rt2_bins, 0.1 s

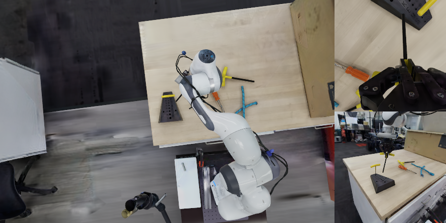R 640 186 147, -12 9 -99, 72 69 -2, 12. Camera 416 339 1271, 7 -1 -100, -9 -100 0

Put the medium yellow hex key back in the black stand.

0 120 134 135 121 120 138 254
